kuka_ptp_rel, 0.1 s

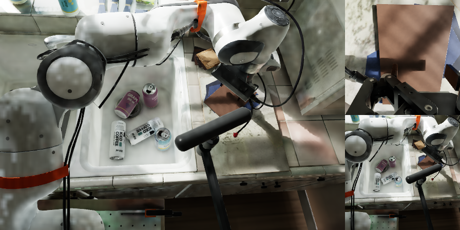R joints 4 59 -78 -87 59 101 -31, 462 -512 39, -1 -4 -100, 72 69 -3, 76. Camera 29 -212 740, 42 -11 -90, -1 -99 11

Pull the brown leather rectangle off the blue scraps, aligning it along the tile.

PTP_REL {A1 -0.06, A2 0.33, A3 0.28, A4 -0.19, A5 0.33, A6 0.39, A7 -0.15}
GRIP(76.6)
